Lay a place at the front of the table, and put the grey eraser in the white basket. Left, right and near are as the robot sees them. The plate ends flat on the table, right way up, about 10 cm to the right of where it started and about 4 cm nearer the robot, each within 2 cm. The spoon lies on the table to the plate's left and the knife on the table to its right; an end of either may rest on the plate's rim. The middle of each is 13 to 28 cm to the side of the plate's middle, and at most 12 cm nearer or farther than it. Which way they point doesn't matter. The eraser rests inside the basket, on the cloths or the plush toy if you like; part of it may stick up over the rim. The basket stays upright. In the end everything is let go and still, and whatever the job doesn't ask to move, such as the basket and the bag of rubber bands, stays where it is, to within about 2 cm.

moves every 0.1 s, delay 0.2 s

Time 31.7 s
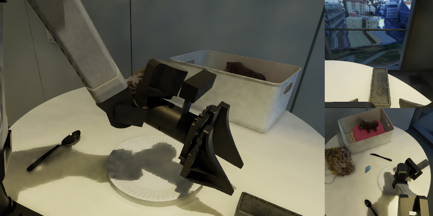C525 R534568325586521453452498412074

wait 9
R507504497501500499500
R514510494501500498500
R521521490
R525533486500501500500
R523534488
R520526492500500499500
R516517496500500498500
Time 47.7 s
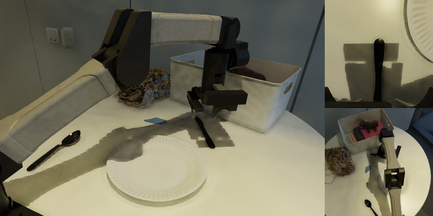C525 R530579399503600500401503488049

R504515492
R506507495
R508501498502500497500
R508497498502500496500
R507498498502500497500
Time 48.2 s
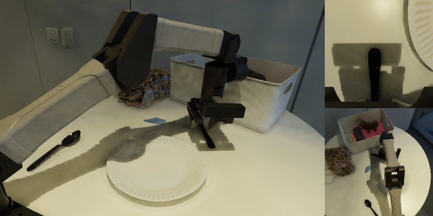C525 R529587396499600497401499489049

R505500497
R505502497
R505504497
R505505497
R505507497
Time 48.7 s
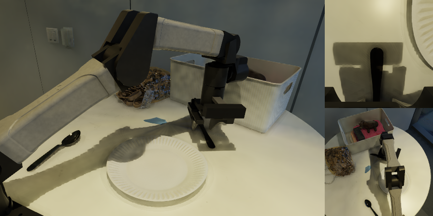C525 R530587397500600498401500489049

R505507497
R505507497
R505507497
R505507497
R505507497
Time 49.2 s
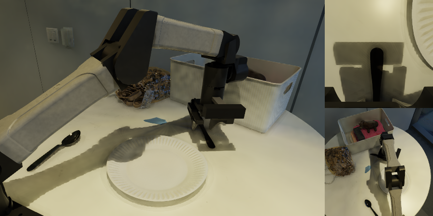C525 R530587397501600499401500489049

R505507497
R505507497
R505506497
R505507497
R505507497501501499461
R505506497501501499461
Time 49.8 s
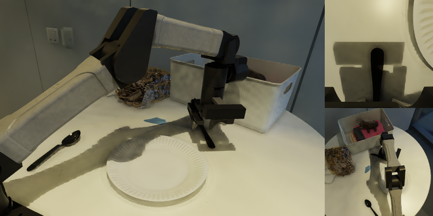C525 R530587397501600499401501488049

R501506497500501500473
R500506498499500500493
R499506498498500500494
R499506498498500500494
R499506498
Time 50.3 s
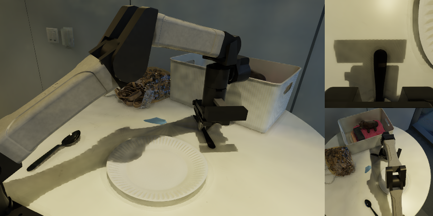C525 R531587396502600501401502488017

R499506498
R499506498
R499506498
R499506498
R499506498
R499506498
R499506498
R499506498
R498497497
R497487496
R497469496500500499490
R497452496502501497490
R500436480502505496490
R502423463502509496490
R505432438501515498490
R505452420499518501490
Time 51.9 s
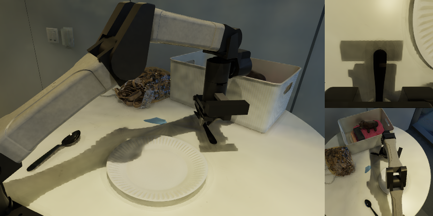C525 R532581395504600502401504490017

R500476410497519505490
R500491413497518507490
R501493419498517504490
R503488423500516501490
R505487428501515497490
